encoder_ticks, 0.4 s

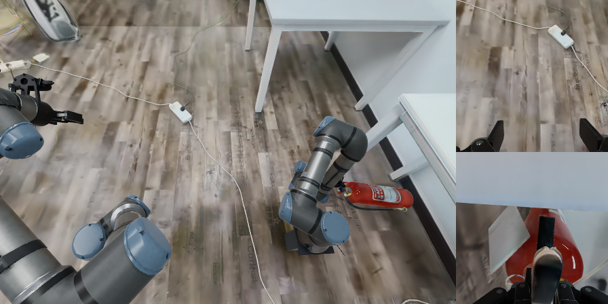R joints 57 -12 123 -237 -158 -44, 284 -774 159, -32 -90 -31, -1 -32 95, 23. L joints -45 -54 -110 -86 71 42, 374 512 715, 47 1 -88, 0 -100 -1, 87. Camera -105 -12 1277, 51 -6 -86, -6 -100 3
2693,1916,3447,-653,255,1546,23,1538,1437,798,1075,2855,2520,87

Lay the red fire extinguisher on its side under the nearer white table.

2665,1977,3380,-704,274,1487,0,1538,1437,798,1075,2855,2520,87
